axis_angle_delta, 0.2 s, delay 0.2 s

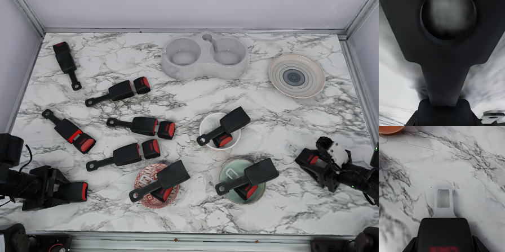R 242 -335 17, 55 61 -57, 74 -67 -1, 53. L 141 339 21, 4 -44 -90, 100 9 0, 48. Camera 1 -6 720, 44 2 -90, 1 -100 -1

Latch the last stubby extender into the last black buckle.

right position: 0.2 0.0 2.0; rotation: 0.87 0.24 -0.43 0.1; gripper: 1.2
left position: -0.1 -0.1 2.1; rotation: -0.94 0.25 0.25 0.7; gripper: 0.5
